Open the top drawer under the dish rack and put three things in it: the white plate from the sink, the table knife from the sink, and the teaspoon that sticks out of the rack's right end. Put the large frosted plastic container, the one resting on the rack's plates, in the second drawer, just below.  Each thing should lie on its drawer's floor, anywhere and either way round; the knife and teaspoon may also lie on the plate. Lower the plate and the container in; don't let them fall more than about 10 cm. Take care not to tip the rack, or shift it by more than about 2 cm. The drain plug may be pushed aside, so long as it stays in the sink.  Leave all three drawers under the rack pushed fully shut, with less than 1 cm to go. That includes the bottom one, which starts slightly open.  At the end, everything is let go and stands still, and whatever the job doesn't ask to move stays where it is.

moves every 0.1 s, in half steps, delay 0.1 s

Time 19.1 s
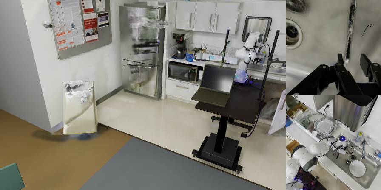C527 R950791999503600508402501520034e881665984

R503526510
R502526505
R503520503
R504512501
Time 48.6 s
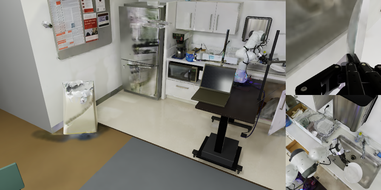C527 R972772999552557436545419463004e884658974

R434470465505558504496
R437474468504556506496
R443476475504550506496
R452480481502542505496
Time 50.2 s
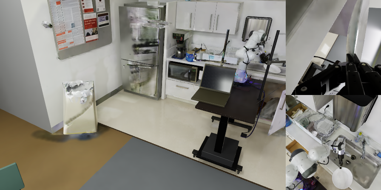C527 R954766996512559420519420443004e884658973

R493496501504508506496
R496496500502506505496
R497498501500504504496
hold
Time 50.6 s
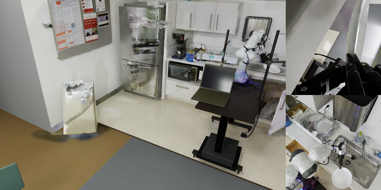C527 R953766996508560421518421442004e885658973

R499502504
R499502504
hold
hold
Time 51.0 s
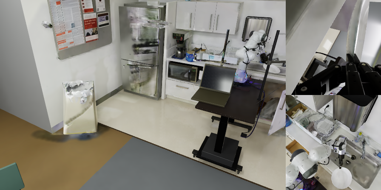C527 R953766996507560421518421442004e886659973

hold
hold
hold
R472496506501512498496
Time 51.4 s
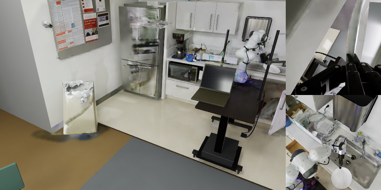C527 R953766996507560421519421442004e886659973

R442492516503526499496
R429492521501532496496
R419490526502536494496
R413488528501540492496
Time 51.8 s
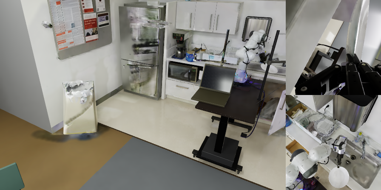C527 R946765998498561421514422439004e885659973

R419490526499538491496
R415488524499540491496
R412486525497542490496
R418486523497538490496
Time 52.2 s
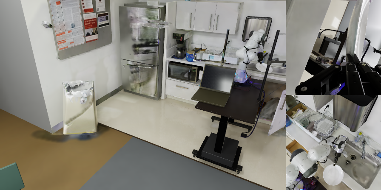C527 R933765999483562424502423437004e885659974

R416484522497540490496
R411482523498542488496
R415482518498540488496
R412482516496540488496
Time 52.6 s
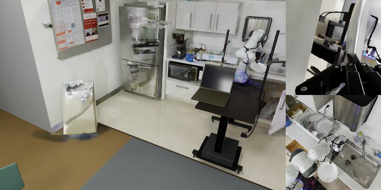C527 R921764999468563429489423437004e884658974

R404482513494542489496
R410484509494538489496
R406486508492540488496
R404488509492542488496
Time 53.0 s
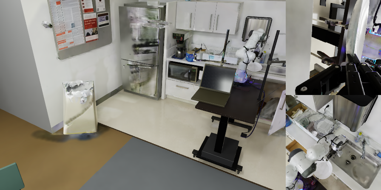C527 R909762999456563436477423441004e883656973

R411492507493540486496
R409496511493542486496
R407500512491544484496
R415502509491540484496
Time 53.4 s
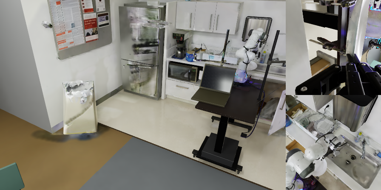C527 R897761999445561443466422448004e880653972

R412502510491542484496
R407502512489546485496
R416502510489542485496
R412502510489544485496
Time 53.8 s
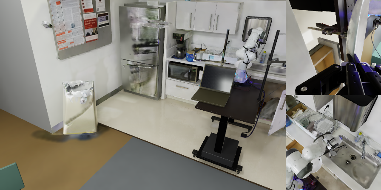C527 R885761999436561453455421458004e877650970

R409504511489546485496
R417502508489542485496
R413502508489544485496
R410504509487546484496
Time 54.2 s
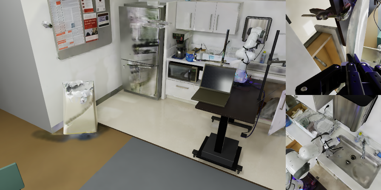C527 R873761999430561463447421470004e873646968

R421504505487544484496
R415504503487546484496
R411504501484548485496
R423504497486544486496
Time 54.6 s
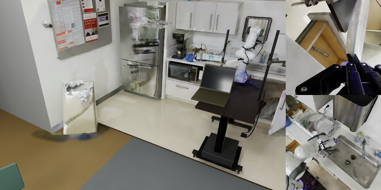C527 R862761999425561475441421484004e868642965

R421506494484546485496
R416508494484548485496
R408508493482554486496
R402510491479556487496
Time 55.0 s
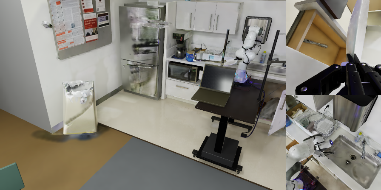C527 R849761999422561487439421499004e862639962

R402510487479558487496
R405512484477560487496
R408512478477560488496
R412512473475560488496
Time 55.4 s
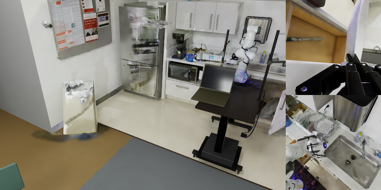C527 R833762999420560502441421520004e853635958

R415514470474560490496
R418516467474562490496
R421516466474562490496
R423516465472562489496
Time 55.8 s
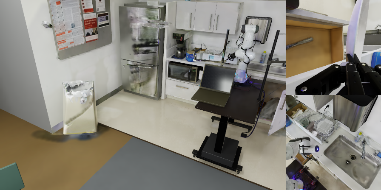C527 R817763999422560518450423541004e842632952

R426516464471562491496
R429516463473562491496
R435524463473562491496
R439532463473562491496
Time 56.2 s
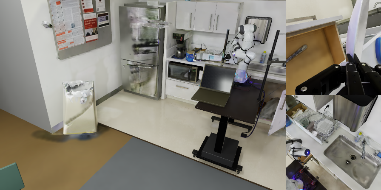C527 R801764999428562532465428560004e831630945

R457554461475558492496
R471572460477556493496
R493572465479544494496
R514588465481532494496
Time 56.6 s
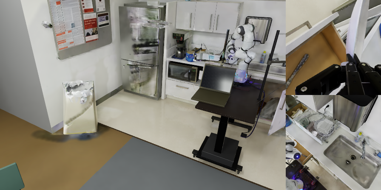C527 R789769999438565544482434573004e826631943

R530602469483524495496
R536614474485522494496
R544622481487518495496
R552628488488514493496
